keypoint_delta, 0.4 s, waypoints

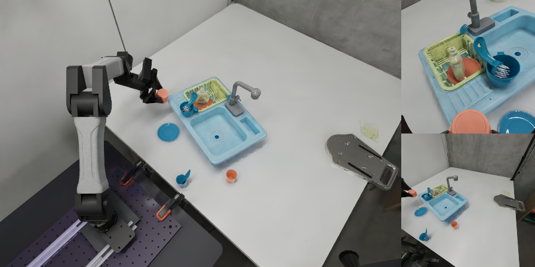R -167 752 670, 85 52 10, 1 16 -99, 53. Camera 897, 0 84 54, 100 0 0

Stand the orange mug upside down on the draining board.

R537513512525455484525444493
